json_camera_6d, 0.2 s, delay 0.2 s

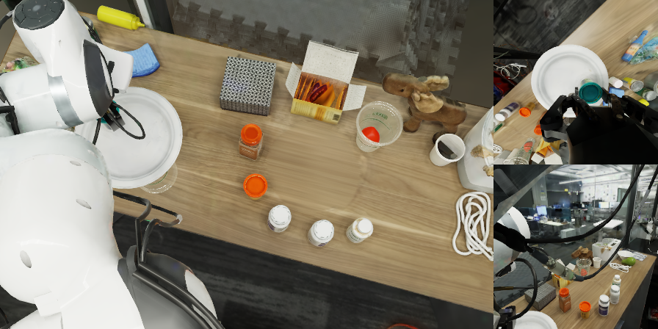R -271 -102 990, 0 30 95, -59 -77 25, 51. Camera 1082, 0 -30 -96
{"arm": {"position": [-0.271, -0.102, 0.990], "rotation": [-0.806, 0.563, -0.180, -0.591, -0.768, 0.246], "gripper": 0.051}}

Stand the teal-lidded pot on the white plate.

{"arm": {"position": [-0.274, -0.107, 1.001], "rotation": [-0.818, 0.550, -0.169, -0.575, -0.779, 0.250], "gripper": 0.011}}
